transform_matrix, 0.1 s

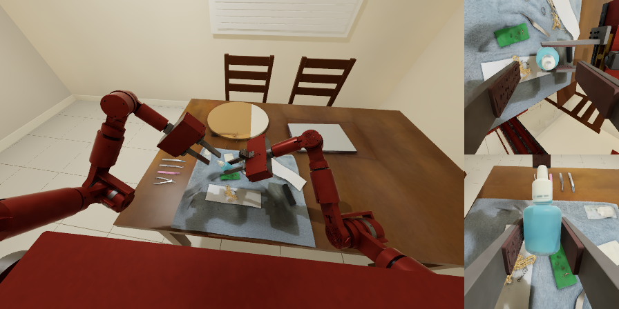R 472 53 125, 0 81 -58, 100 0 0, 34. L 471 111 179, 0 -70 -71, 0 -71 70, 57. Base. Head 6 49. Camera 112 5 616, 66 6 -75, 9 -100 0
right matrix: -0.001 1.000 0.001 0.472 0.581 0.000 0.814 0.053 0.814 0.001 -0.581 0.125; gripper: 0.034
left matrix: 1.000 0.003 0.003 0.471 0.004 -0.712 -0.702 0.111 -0.001 0.702 -0.712 0.179; gripper: 0.057
base: 0.000 0.000 0.000
head: 0.099 0.850

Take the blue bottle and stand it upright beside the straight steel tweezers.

right gripper: 0.000
left matrix: 1.000 0.003 0.006 0.472 0.007 -0.711 -0.704 0.107 0.002 0.704 -0.711 0.176; gripper: 0.058
head: 0.099 0.849
